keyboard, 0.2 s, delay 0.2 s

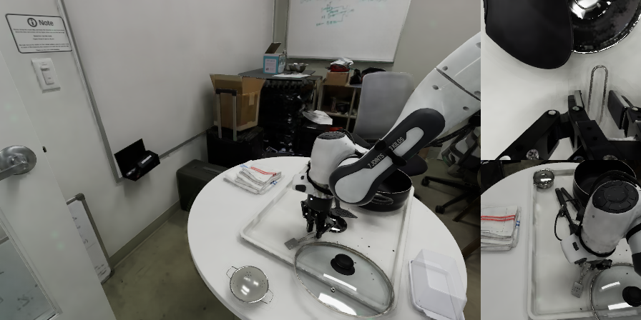R 237 583 591, 0 100 -1, 45 0 -89, 32. Camera 598, 0 47 88, 100 1 0

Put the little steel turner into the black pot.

> r1 w1 x1
